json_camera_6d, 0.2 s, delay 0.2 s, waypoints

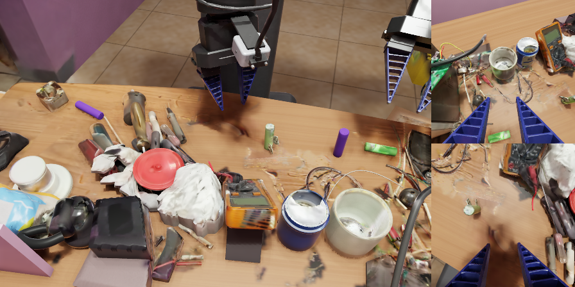R 30 -73 594, 13 85 51, -94 27 -21, 39. L 267 -59 471, -36 93 3, -89 -35 30, 38. Camera 501, -1 -63 -78
{"right": {"position": [0.030, -0.073, 0.594], "rotation": [0.316, 0.457, -0.832, -0.940, 0.268, -0.210], "gripper": 0.039}, "left": {"position": [0.267, -0.059, 0.471], "rotation": [-0.288, -0.081, -0.954, -0.887, -0.351, 0.298], "gripper": 0.038}}

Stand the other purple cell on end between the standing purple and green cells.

{"right": {"position": [-0.010, -0.080, 0.600], "rotation": [0.031, 0.581, -0.813, -0.999, 0.039, -0.011], "gripper": 0.039}, "left": {"position": [0.267, -0.060, 0.471], "rotation": [-0.289, -0.081, -0.954, -0.887, -0.352, 0.299], "gripper": 0.039}}
